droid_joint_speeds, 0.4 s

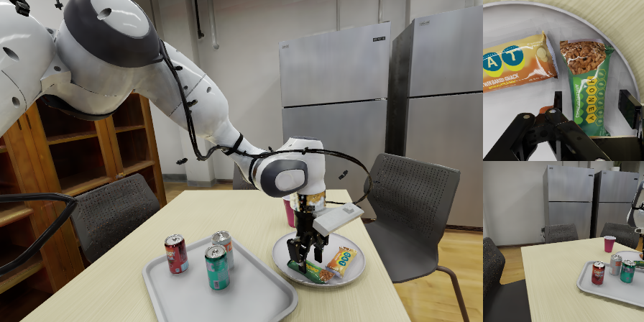R joints 4 51 -36 -102 41 139 -108, 556 -317 37, -2 0 -100, -79 62 1, 60. Camera -16 -340 474, 92 30 -23, 29 -95 -10

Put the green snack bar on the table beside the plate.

[-0.04, 0.04, 0.04, 0.03, 0.01, 0.02, -0.02, 0.32]
